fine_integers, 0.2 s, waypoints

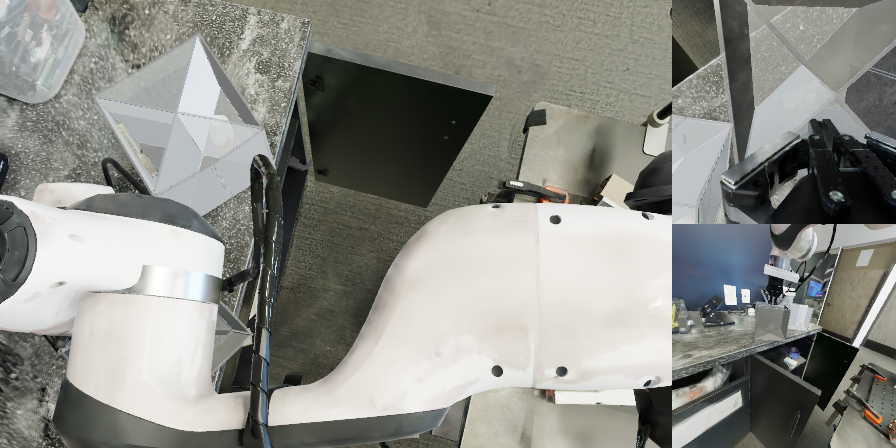R 786 222 507, 9 3 -100, 47 88 7, 10. Camera 533 205 1208, 6 -20 -98, -96 -30 0
78569,22172,50748,7413,29659,801,1009

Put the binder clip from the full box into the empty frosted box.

78777,21985,50742,7434,29632,755,15
